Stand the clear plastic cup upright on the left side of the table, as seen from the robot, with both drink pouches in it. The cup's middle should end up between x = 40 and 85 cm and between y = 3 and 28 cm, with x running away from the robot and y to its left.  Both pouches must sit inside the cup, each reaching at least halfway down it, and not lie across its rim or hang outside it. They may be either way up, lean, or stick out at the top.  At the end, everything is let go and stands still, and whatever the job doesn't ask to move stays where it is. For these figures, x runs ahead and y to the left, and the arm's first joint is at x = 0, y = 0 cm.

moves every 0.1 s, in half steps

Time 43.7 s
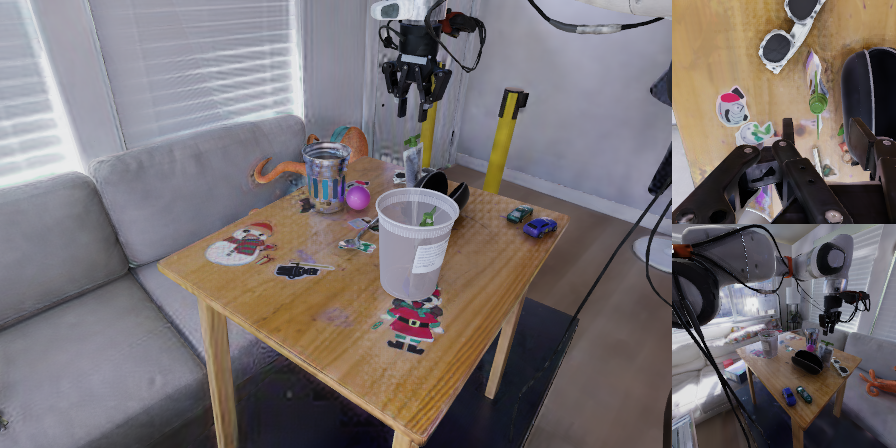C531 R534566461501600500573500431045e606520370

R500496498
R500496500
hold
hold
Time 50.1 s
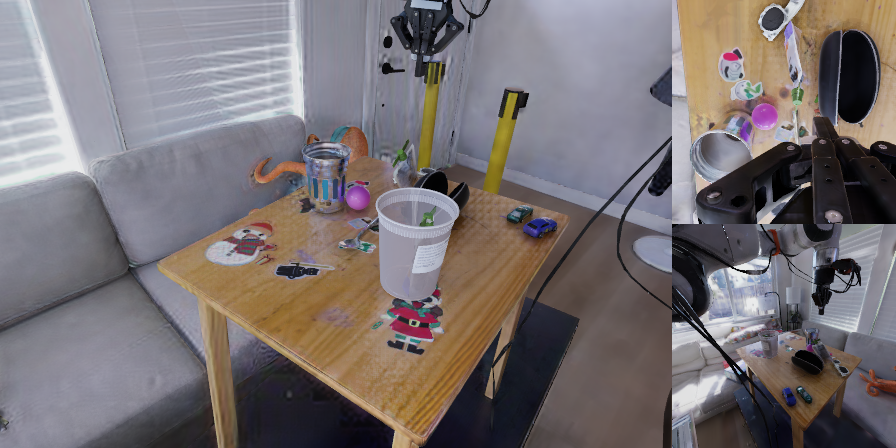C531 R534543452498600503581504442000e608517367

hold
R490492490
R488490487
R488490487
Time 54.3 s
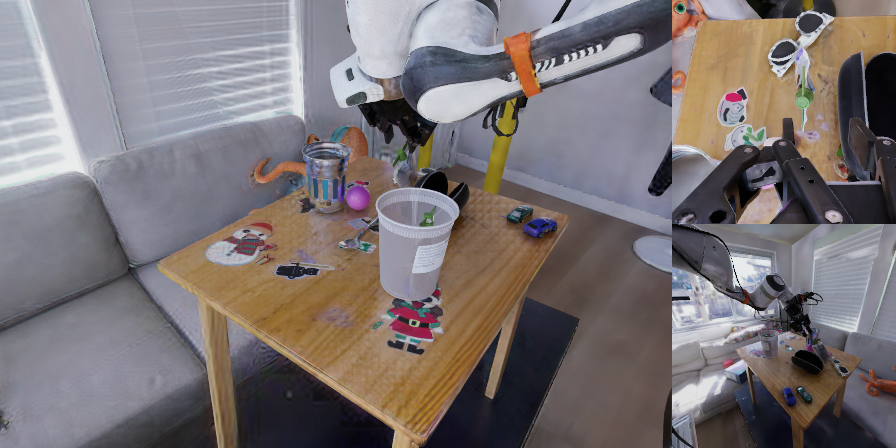C531 R526570440521579558583517447045e616502342

R489484506508498500500
R489484506508498500500
R489486504506498499500
R491490504
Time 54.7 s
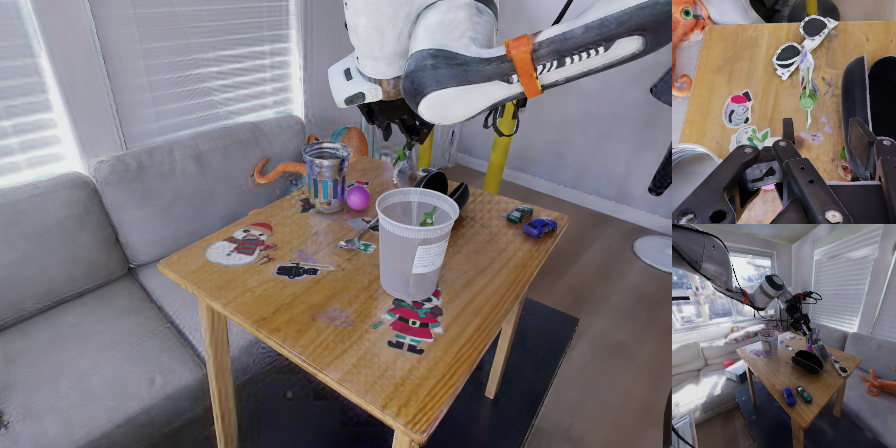C531 R525569440521577560583518448045e616502342

R495492505
R497496505
R497496505
R499498506
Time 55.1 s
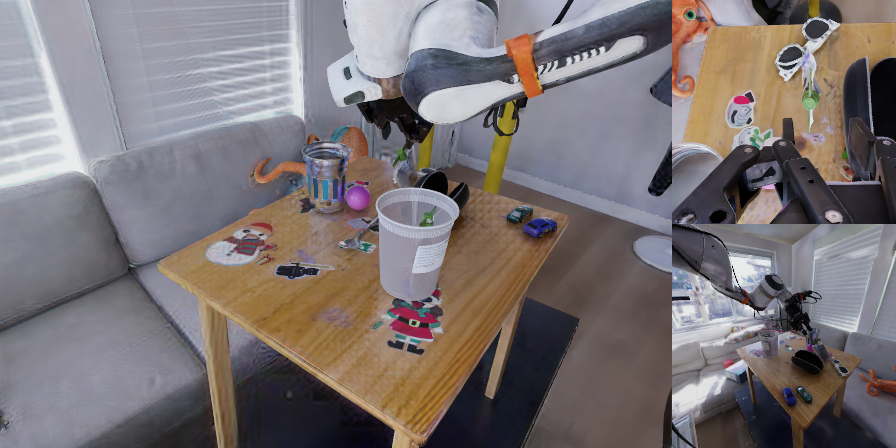C531 R525568440520576561584519448045e616502342

R499500504
hold
hold
R498502502
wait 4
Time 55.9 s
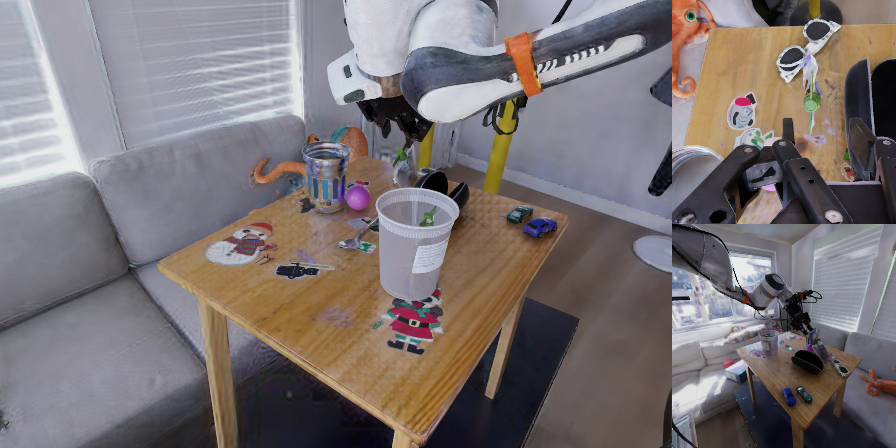C531 R525568440520576561583519448045e616502342

hold
hold
hold
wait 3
R510522512
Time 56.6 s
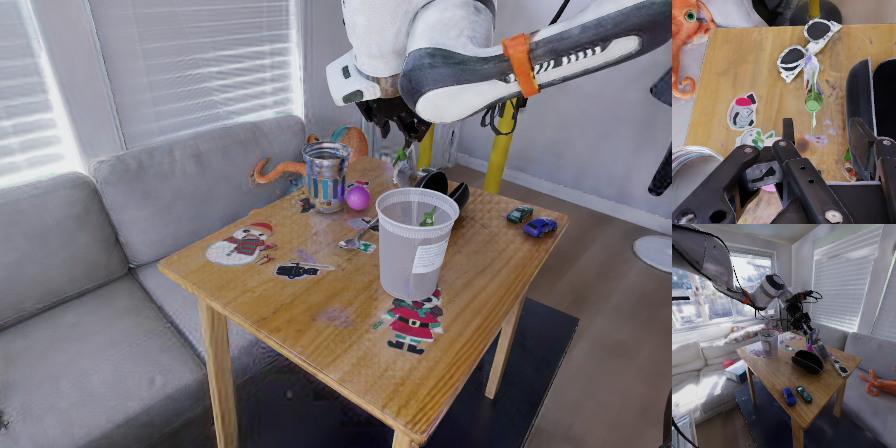C531 R525568441521576561583519448045e615503343

R517542528498500498500
R520558541
R520562545
R514558542
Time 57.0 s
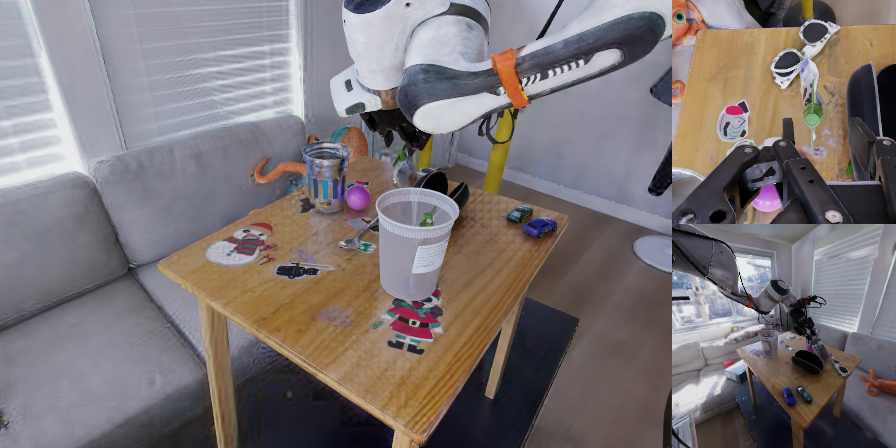C531 R527575446523577559583517446045e613504345

R514546533
R511536525
R509526518
R507520514504496501500
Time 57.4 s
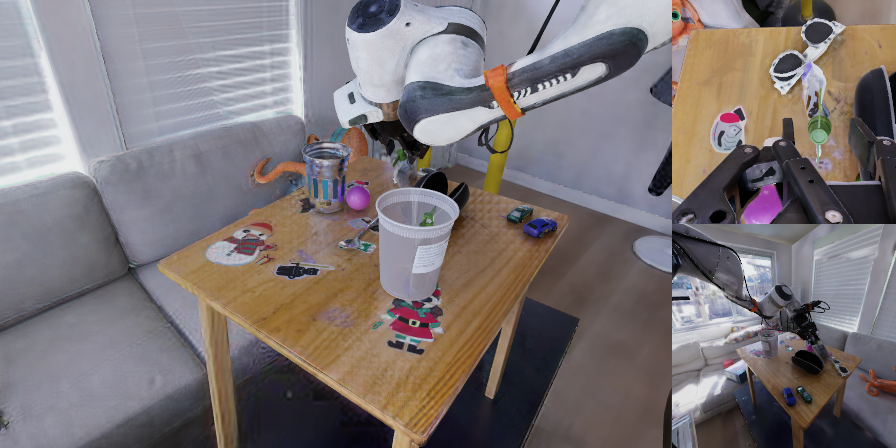C531 R529580450524577559583516446045e612505347

R505518513
R505520513
R505518513504496503500
R506516511503496505500
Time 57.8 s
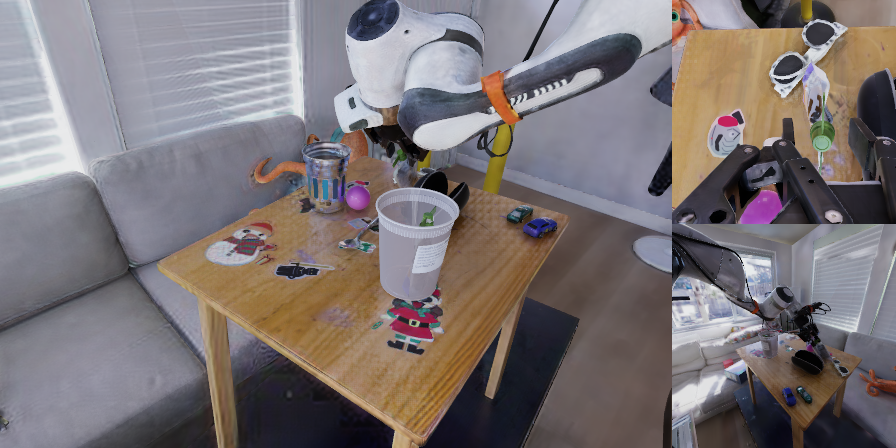C531 R529582451524577560583516446045e611506348

R503510505503496505500
R502504498
R503502496504496503460
R503502496504496503460
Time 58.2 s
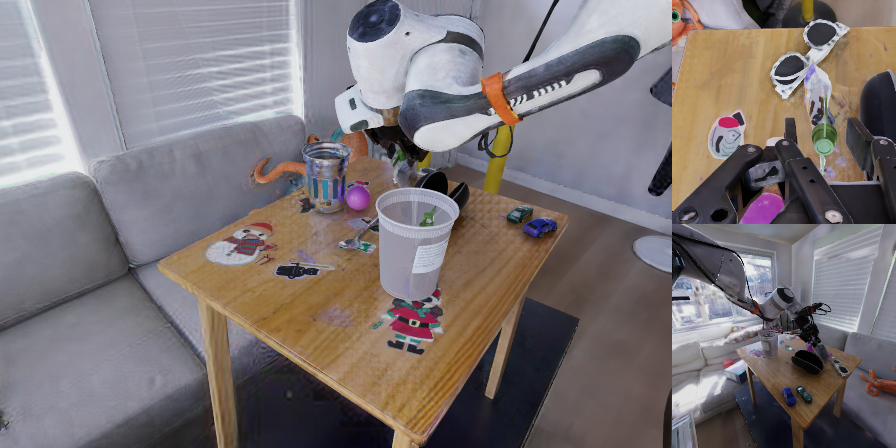C531 R529582452524577560583516446037e611506348

R503502496504496503460
R503502496502496502468
R503502496502496502478
R503502496502498502481
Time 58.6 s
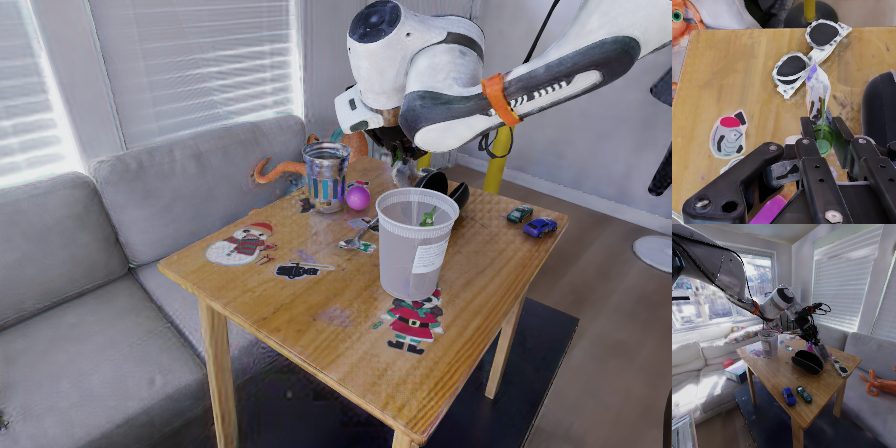C531 R529582452523576560583516447019e612506348

R505502495502498502481
R505502495502500502481
R505500495
R503500496
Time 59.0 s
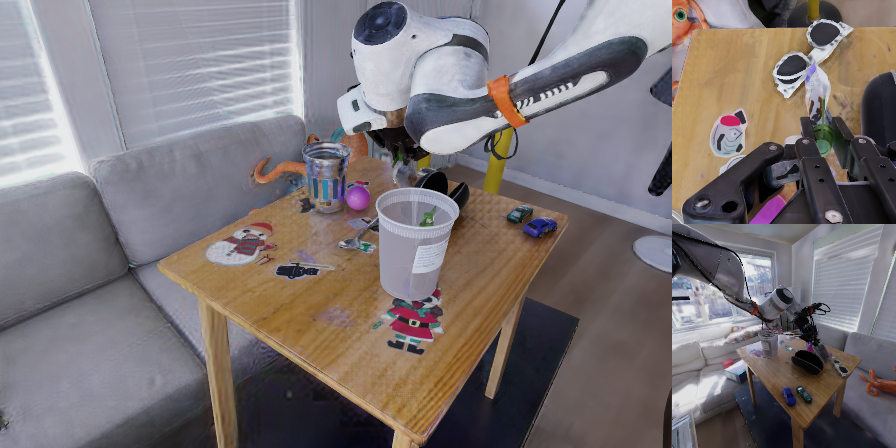C531 R529582451522576561584517448019e612505347

hold
hold
hold
hold
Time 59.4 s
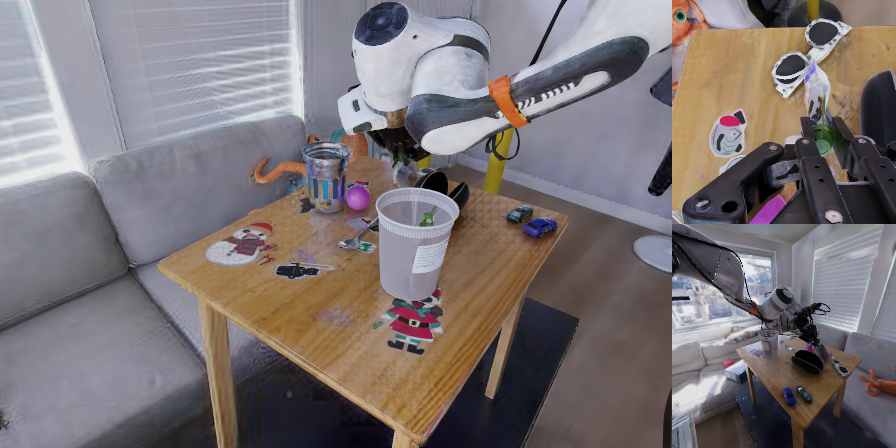C531 R529582451522576561584518448019e613505347

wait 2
R496482487
R491462474
R489426465489498504490
R489392461478498508490
R490360467463496511490
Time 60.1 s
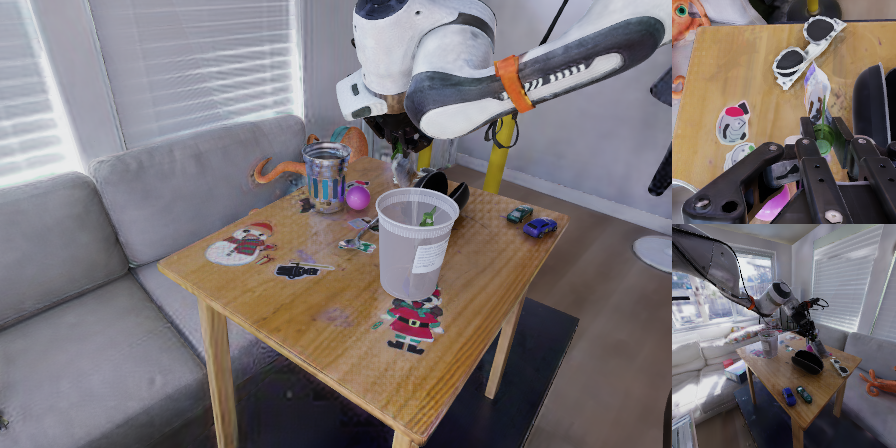C531 R528577447520578559583518447019e614503345

R491342474454494513490
R487342473450492516490
R482352470447490518490
R474370448452488517490
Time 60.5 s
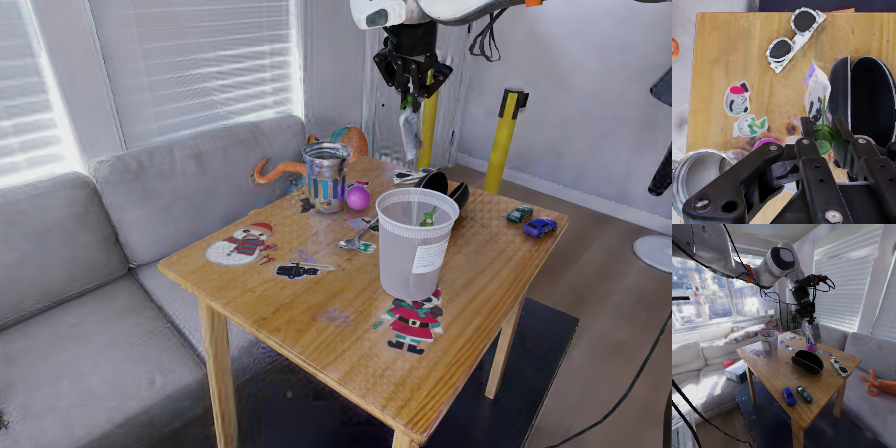C531 R530552441512592538582513444019e618502345

R466384428456488514490
R460416416467488512490
R459442412474490509490
R461460412476490505490
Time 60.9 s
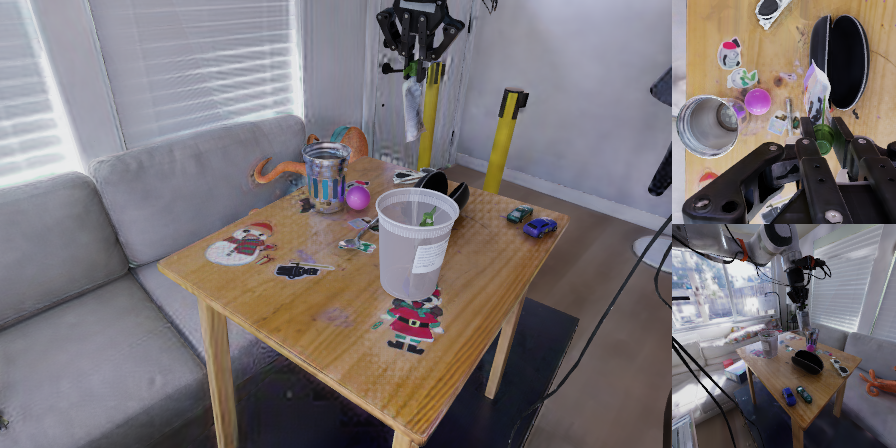C531 R528539430506596526582510444019e617502345

R471476439483492505490
R475480434483494505490
R477482424482494507490
R479482404482494507490
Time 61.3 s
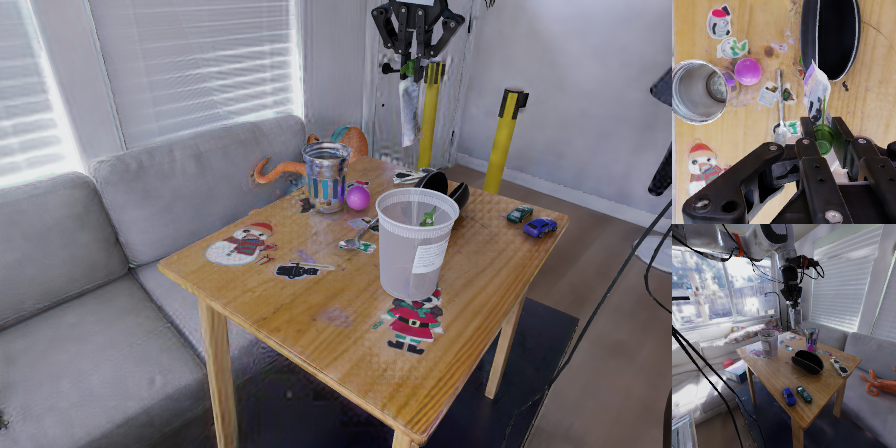C531 R524537420503598518583507445019e617502344

R483480421485496505490
R487488414485496505490
R490498408484496507490
R490506398482496507490
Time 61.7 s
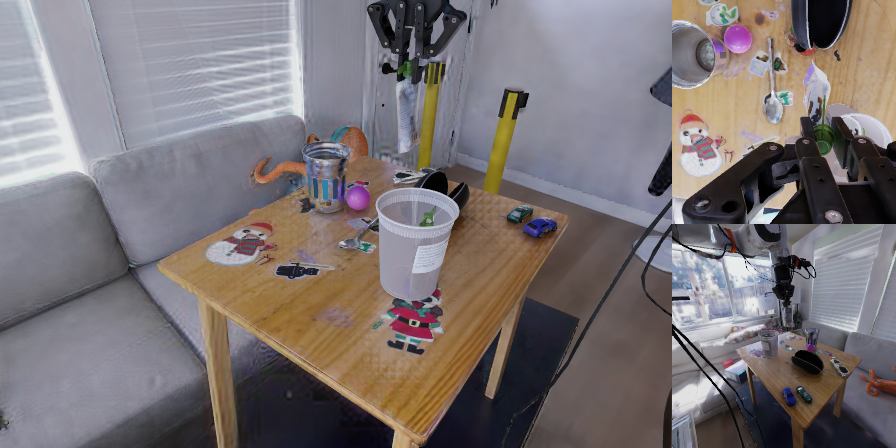C531 R522536408501599513584506446019e619501342

R494504417485496505490
R495504422487496505490
R496504428487496505490
R494506429486496507490
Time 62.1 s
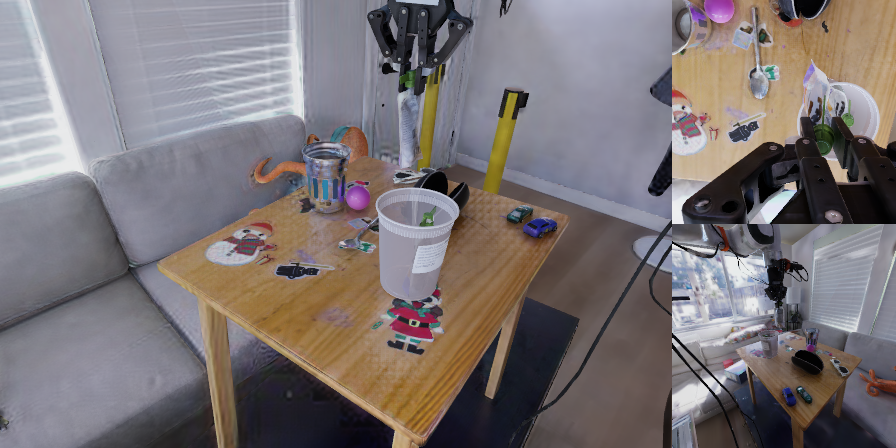C531 R521537399500600509584504446019e622499339

R493504435488496508490
R491504443491498506490
R489502453493498507490
R488500459493498507490
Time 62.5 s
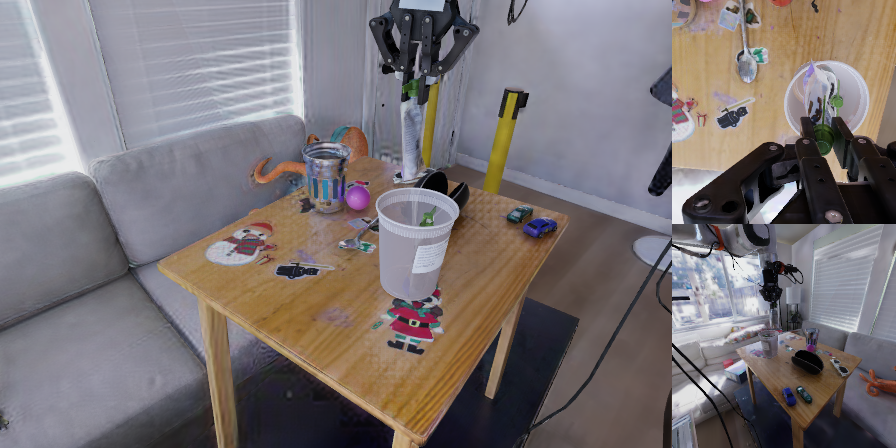C531 R521538392500600505584503446019e624498337

R488498469493496507490
R489498473494496507490
R489496473494496507490
R488496469496498507490
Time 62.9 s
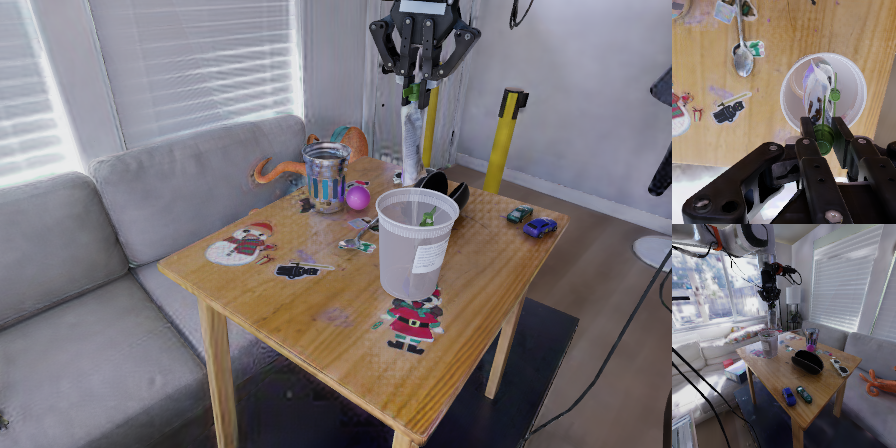C531 R521539389500600504584503446019e625498336

R487496473496498507490
R489494473497498505490
R488496477495496505490
R489494482495496505490
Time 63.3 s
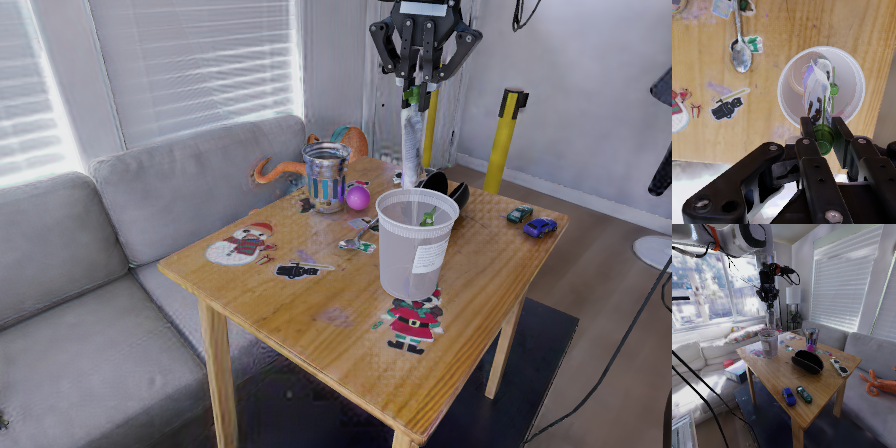C531 R521539387499600504584503446019e626498335

R489494484495496505490
R489494485497496505490
R489494485497496505490
R489494485497496505490
R492494488497498505490
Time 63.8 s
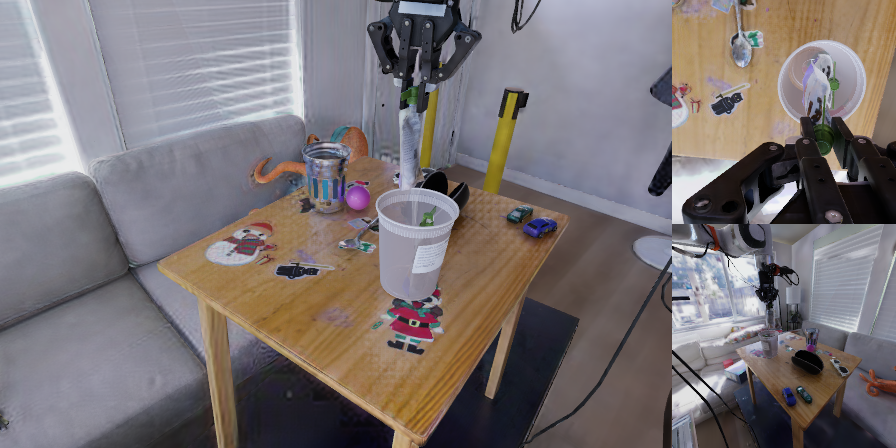C531 R520539386499600504584503446019e626497335

R495496493
R498498500
hold
R501500504
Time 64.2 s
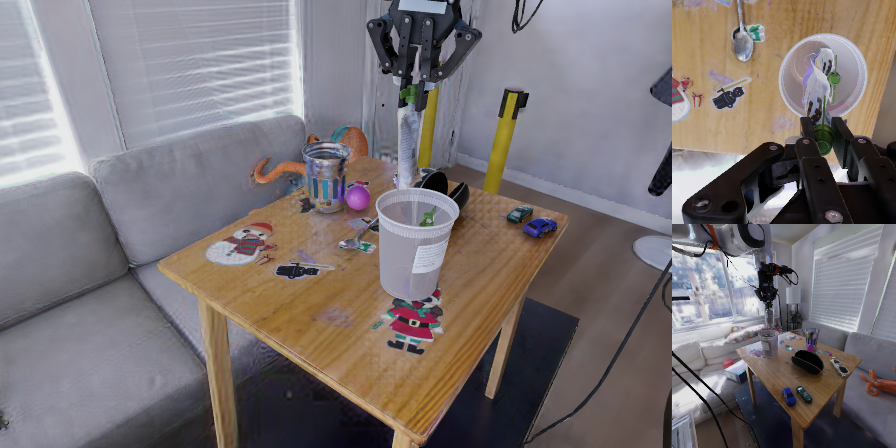C531 R520538385497600503584504446019e627497335

hold
hold
hold
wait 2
R500530500498498498490
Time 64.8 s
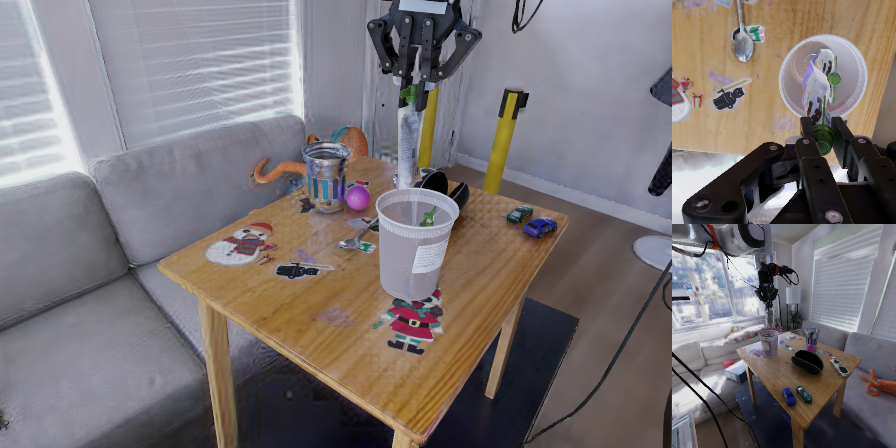C531 R520539385497600502584504446019e627497335

R502560500497498495490
R502572498497498495490
R504584499
R504588499
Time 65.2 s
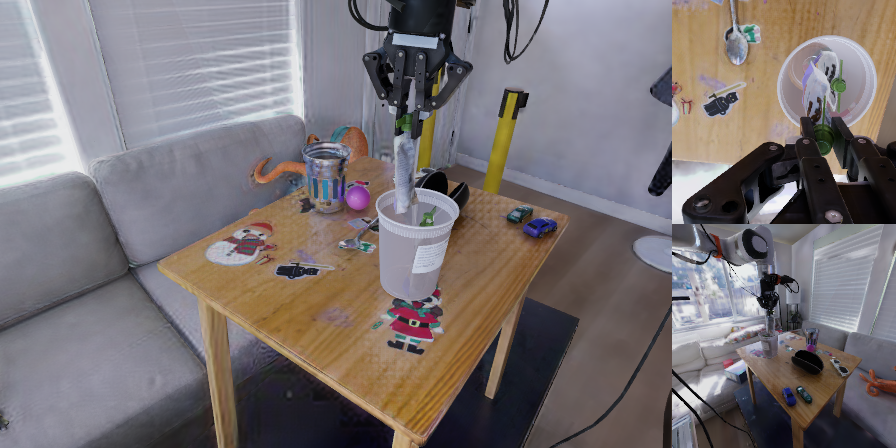C531 R519549386499600501585502447019e627497335

R507578497
R509580496
R509582496
R511574496
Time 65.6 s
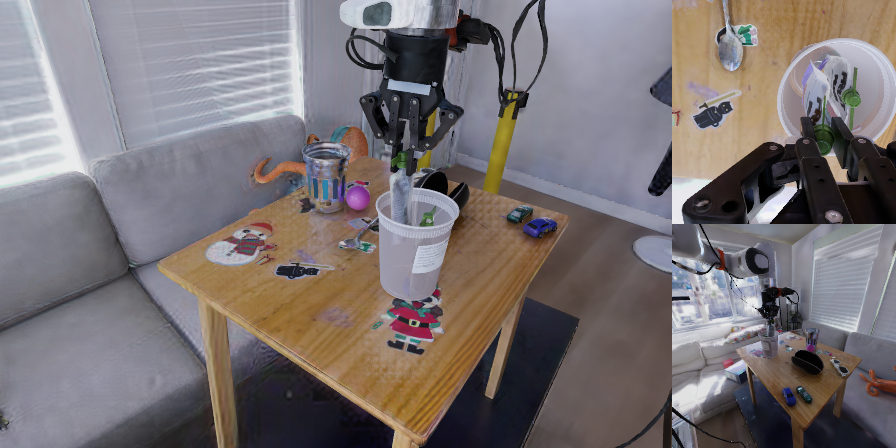C531 R519560386499600501585501447019e628497334

R511568496
R509558496
R507548495
R507540495
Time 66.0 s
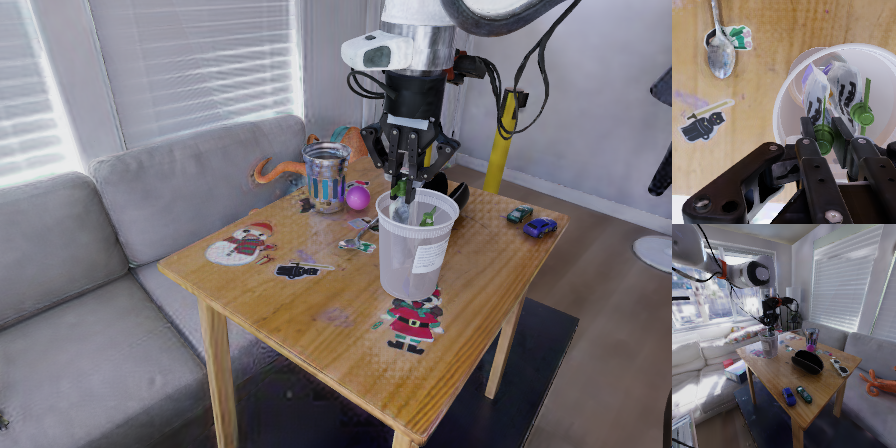C531 R519572386499600501585501447019e628497334

R505532497
R505524497
R503514496
R503510496
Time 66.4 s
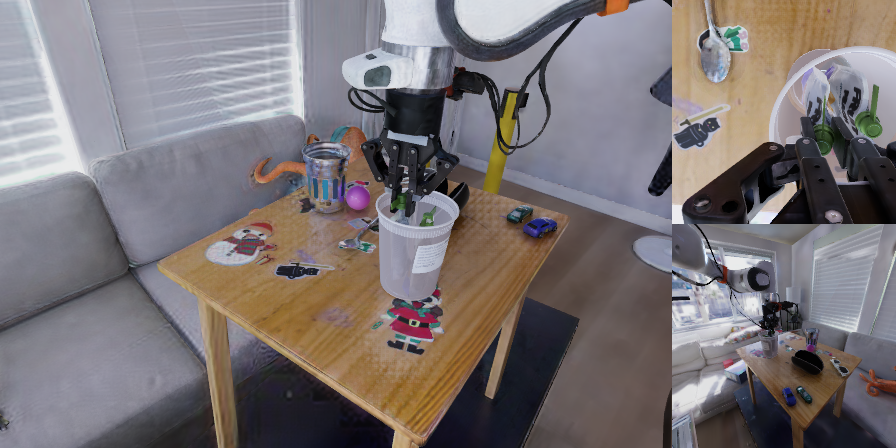C531 R520576386499600501585501447019e629497334

R503510496
R502512498
R502510498
R500508498
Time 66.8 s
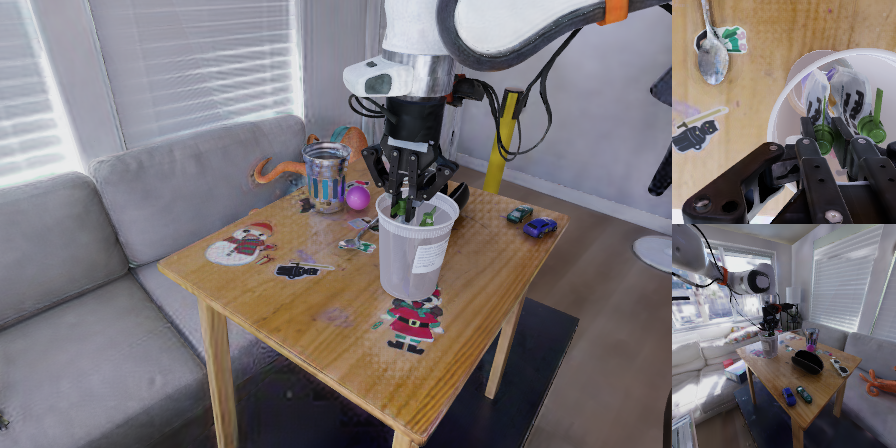C531 R520578385499600501585501447019e629497334

R500506498
hold
hold
hold
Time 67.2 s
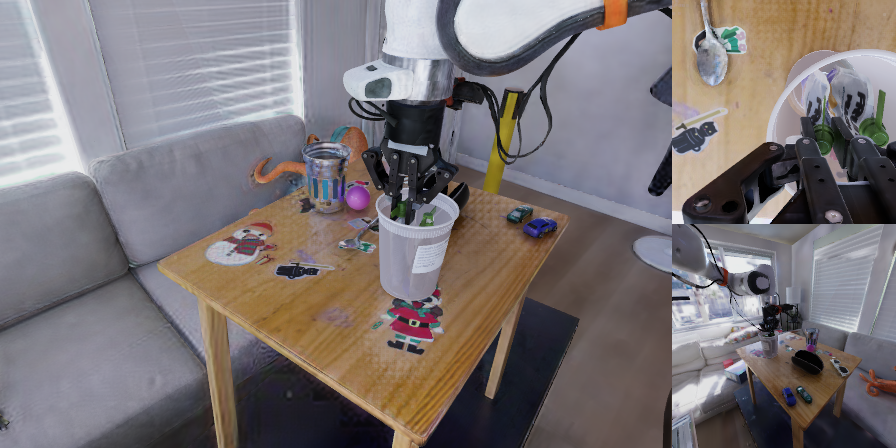C531 R520579385499600501585502447019e629497334

R500496498
R500496498
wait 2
R500500498498500498514
R500500498498500498509
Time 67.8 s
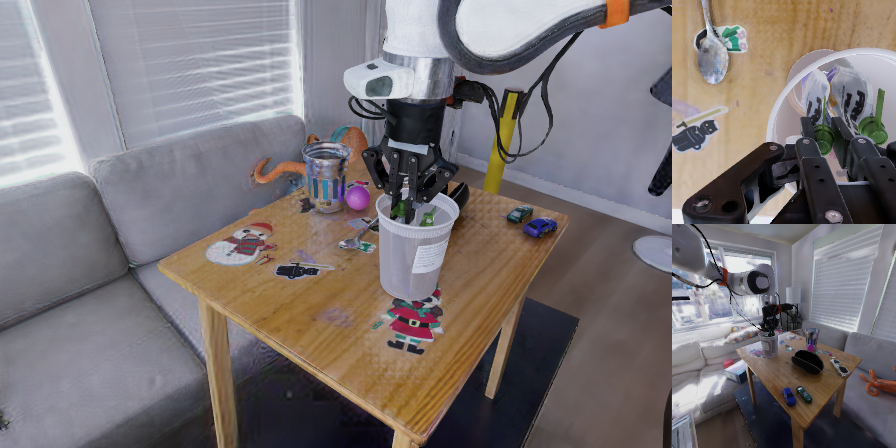C531 R520579385498600501585502447022e629497334

R500500498498500498509
hold
hold
hold
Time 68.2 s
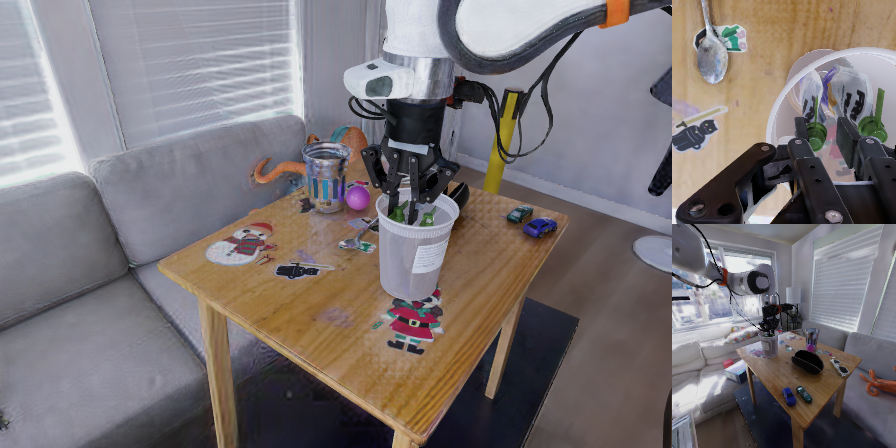C531 R520579385499600501585502447028e629497334

hold
hold
hold
hold
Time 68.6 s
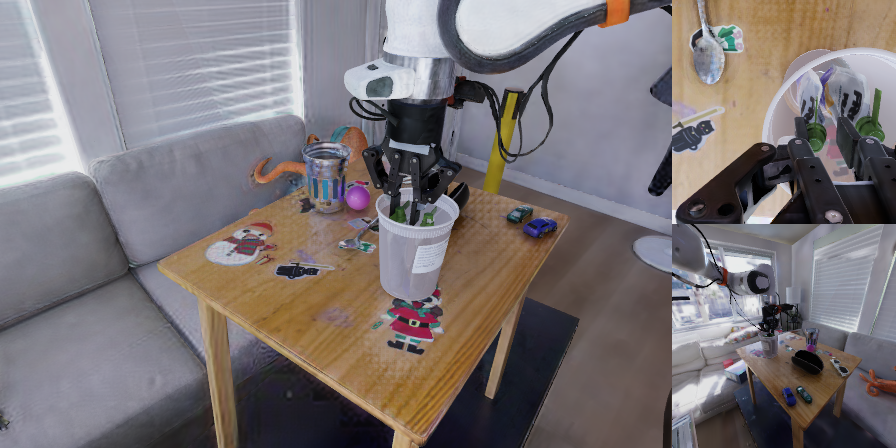C531 R521579385499600501585501447028e629497334

R496500501
R496500501
R496462501
R496422501
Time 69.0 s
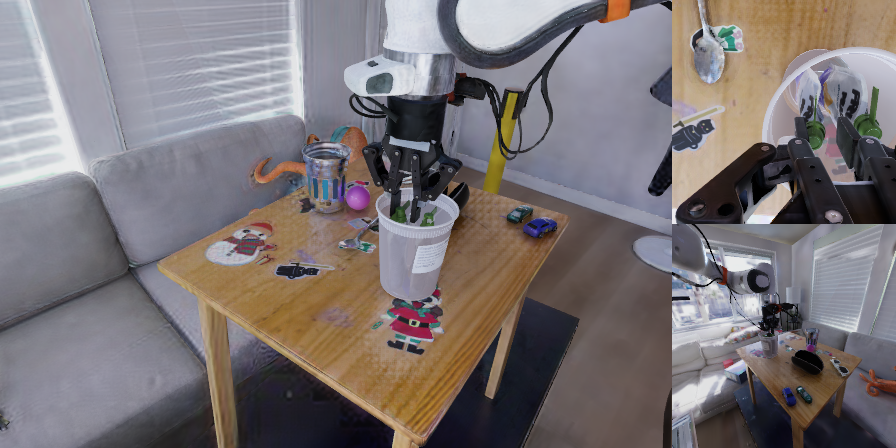C531 R521576385500600500585500447028e629497334

R495384503
R495360503
R495352503502500502540
R496350501502500502540
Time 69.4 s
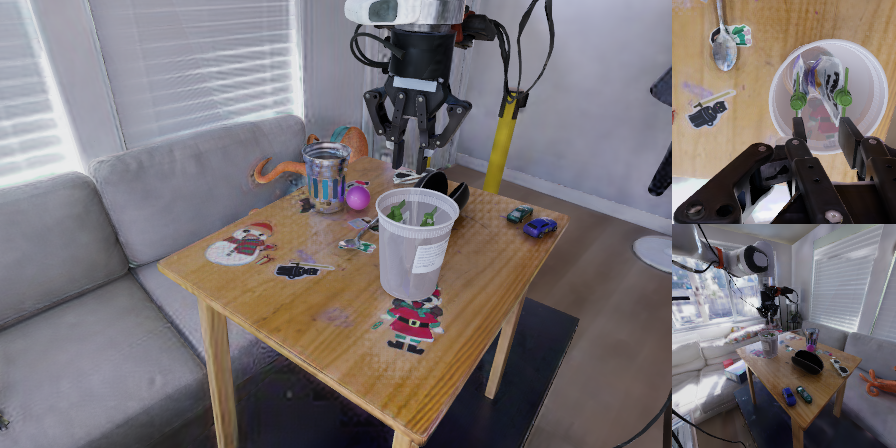C531 R521556385500600500585501447035e629497334

R495396503500500500540
R493444505500502500540
R490486508500502500539
R488506508500502498529
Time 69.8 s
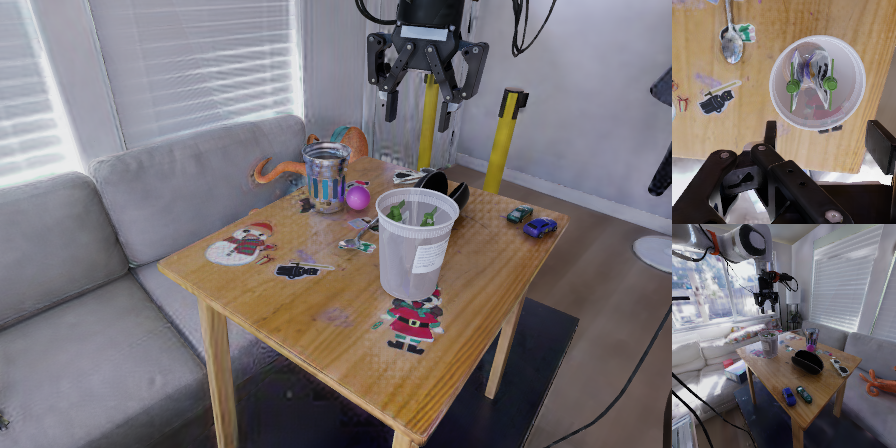C531 R521545384499600501585502447068e628497334

R490510508500502498520
R493506507500502498511
R495502505
R497498504
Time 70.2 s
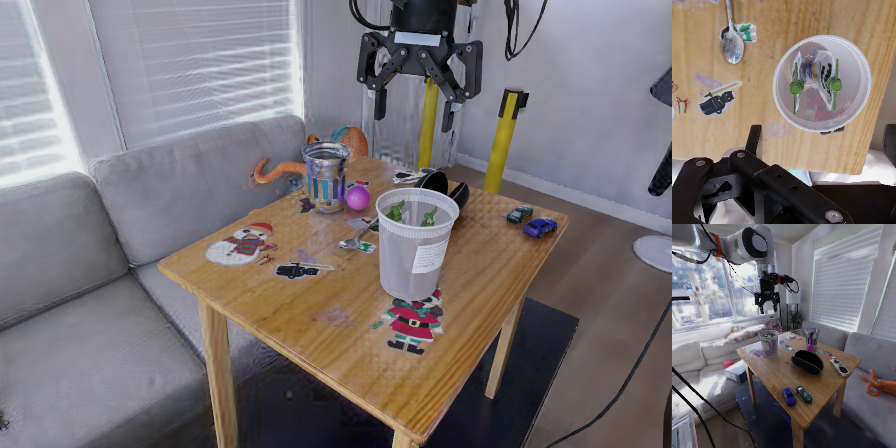C531 R520547385500600500585500447088e627497335

R500496502
hold
hold
hold
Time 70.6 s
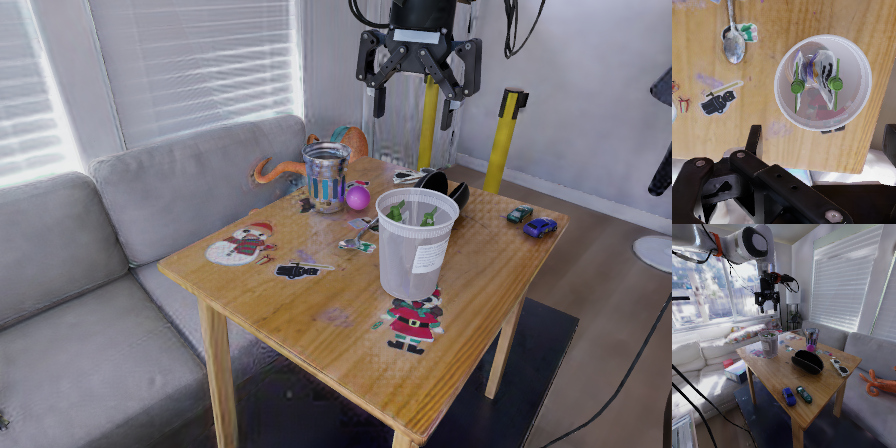C531 R520546385499600500585501447088e626497335

hold
hold
hold
hold
hold
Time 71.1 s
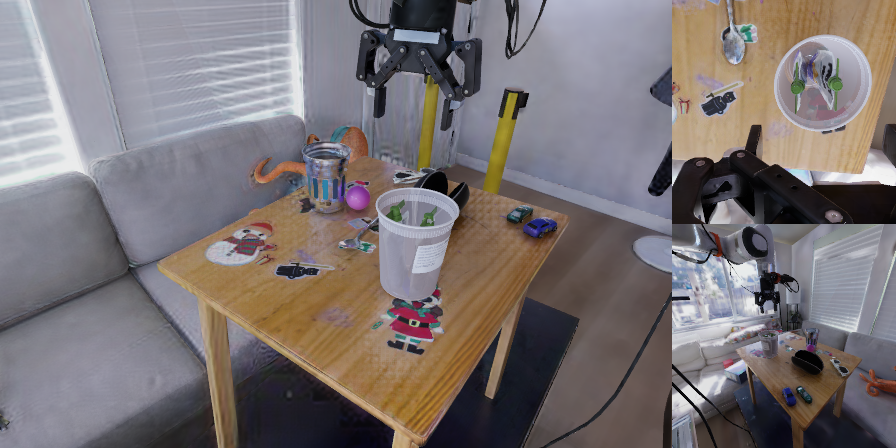C531 R520546385500600500584501446088e626497335

hold
hold
hold
hold
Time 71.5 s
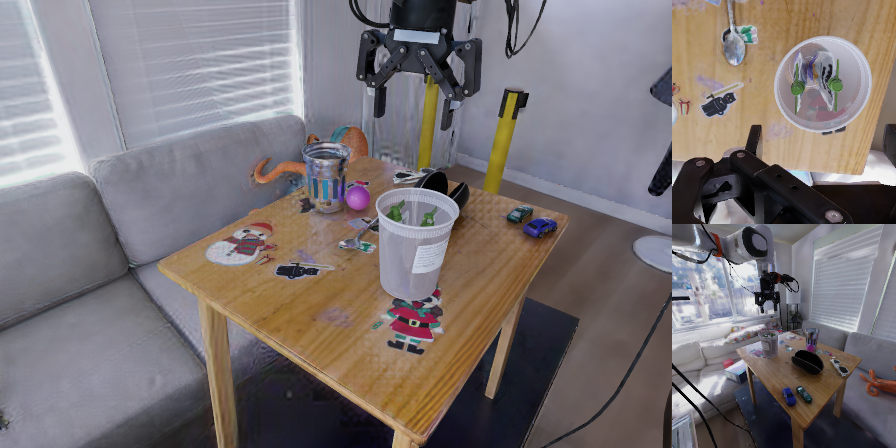C531 R520546385500600501584501446088e626497335

hold
hold
hold
hold
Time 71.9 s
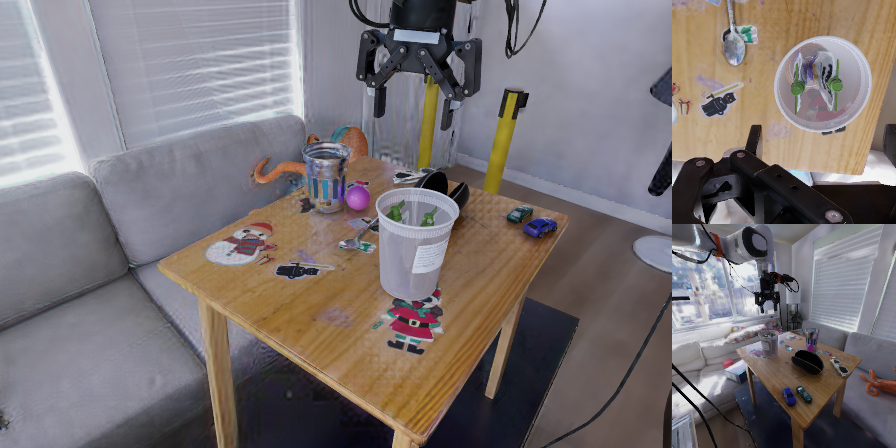C531 R520546385500600501584501446088e626497335

hold
hold
hold
hold
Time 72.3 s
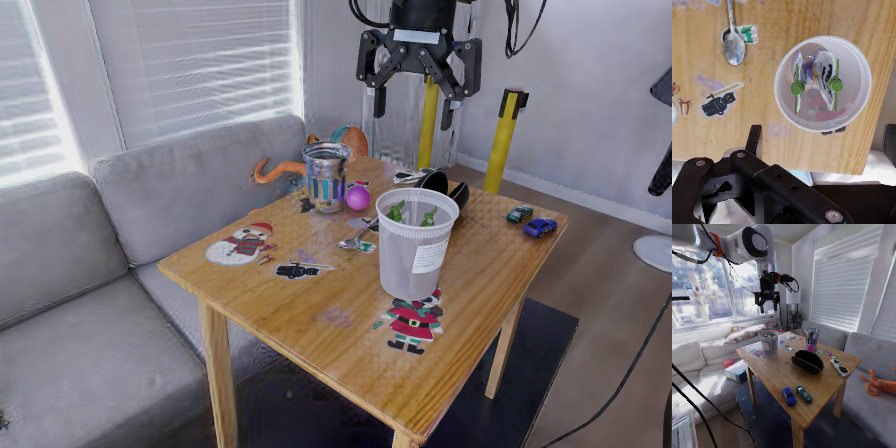C531 R520546385500600501584501446088e626497335

done
